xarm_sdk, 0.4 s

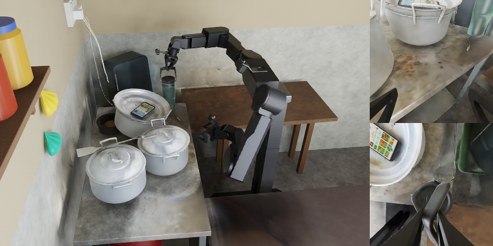R 442 -430 307, 31 10 -94, 9 -99 -7, 20. L 278 -52 86, 78 -54 -31, -57 -82 0, 99. Camera 525 1575 1268, -8 -82 -56, -100 9 0
right.set_servo_cartesian([441.8, -430.0, 306.7, -175.6, -18.7, 3.9])
right.set_gripper_position(167)
left.set_servo_cartesian([277.6, -52.0, 86.2, 179.5, -71.8, -34.1])
left.set_gripper_position(840)

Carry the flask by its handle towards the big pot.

right.set_servo_cartesian([404.4, -386.0, 312.9, -175.8, -19.7, 11.1])
right.set_gripper_position(0)
left.set_servo_cartesian([278.8, -53.9, 85.0, 179.6, -71.9, -34.1])
left.set_gripper_position(850)
